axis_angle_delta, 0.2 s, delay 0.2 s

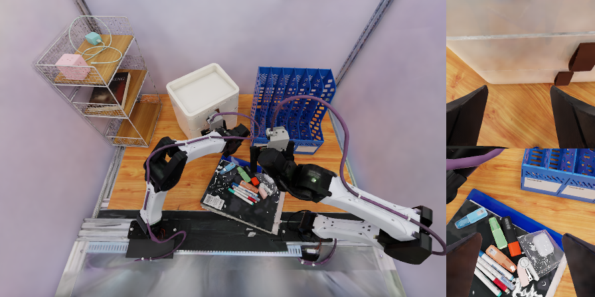R 221 -129 242, 86 13 -49, 15 -99 1, 91. L 404 88 106, 75 54 -39, 57 -82 -2, 67. Camera -114 11 860, 51 2 -86, 2 -100 -1

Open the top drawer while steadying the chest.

left position: 3.5 2.0 2.1; rotation: 0.01 -0.67 -0.74 6.3; gripper: 6.5
